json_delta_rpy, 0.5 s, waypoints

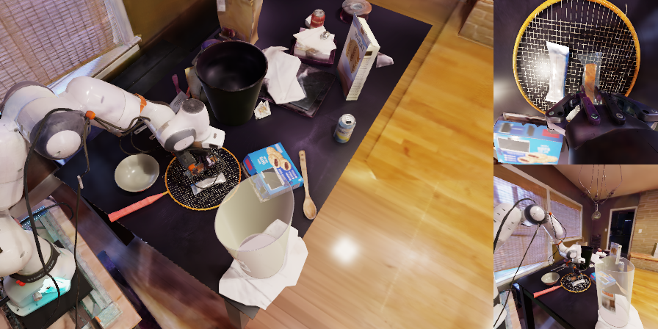R 614 -22 28, 0 0 -100, 12 99 0, 26. Camera 236 -654 1174, 37 38 -85, 72 -69 0

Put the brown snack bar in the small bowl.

{"arm": {"position": {"x": -42.1, "y": 30.5, "z": 81.0}, "rotation": {"roll": -0.2, "pitch": -0.1, "yaw": -0.3}, "grip": 0.00}}
